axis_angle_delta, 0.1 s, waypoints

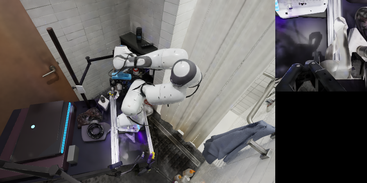R 109 -206 187, 18 33 -93, 98 -3 18, 61. Camera 53 470 986, -9 -62 -78, -99 15 0

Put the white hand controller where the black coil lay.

position: -0.4 -0.1 -1.3; rotation: -0.38 0.33 0.86 0.7; gripper: 2.2
